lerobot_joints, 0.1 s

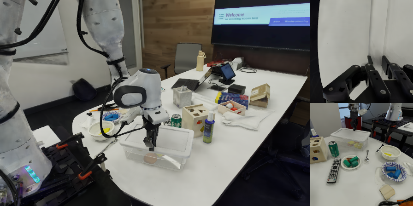R joints -11 27 -7 -144 12 171 33, 421 -159 128, 1 0 -100, 90 44 0, 24. Camera 13 -581 631, 64 63 -44, 69 -72 -2
{"j1.pos": -11.4, "j2.pos": 27.3, "j3.pos": -7.0, "j4.pos": -143.7, "j5.pos": 12.3, "j6.pos": 171.0, "j7.pos": 33.1, "grip.pos": 27}

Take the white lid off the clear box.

{"j1.pos": -11.0, "j2.pos": 26.1, "j3.pos": -7.4, "j4.pos": -144.3, "j5.pos": 12.1, "j6.pos": 170.5, "j7.pos": 33.2, "grip.pos": 0}
